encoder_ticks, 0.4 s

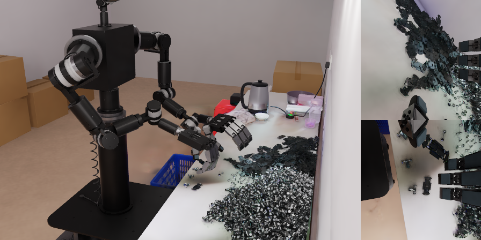R joints 117 -91 -124 -72 -58 65 62, 459 -95 90, -23 4 -97, -66 73 19, 55, tips -109 -58 136, -125 -132 133, -92 -140 136, -68 -159 128. L joints -87 -83 -93 67 -142 -40 -7, 548 130 88, 37 15 -92, 93 -3 37, 100, tips -110 48 141, -148 160 133, -123 181 133, -98 200 125. Camera 932 -1682 907, -32 88 -34, 94 34 0
3382,1009,641,1230,1392,2789,2759,55,-109,-58,136,-125,-132,133,-92,-140,136,-68,-159,128,1056,1103,985,2811,434,1594,1967,100,-110,48,141,-148,160,133,-123,181,133,-98,200,125

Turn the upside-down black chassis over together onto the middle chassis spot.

3435,942,474,1566,1205,2836,3060,53,-109,-57,137,-126,-132,133,-92,-141,136,-68,-159,128,1023,1072,952,2704,394,1547,2015,98,-110,49,141,-147,158,133,-122,179,134,-97,199,125
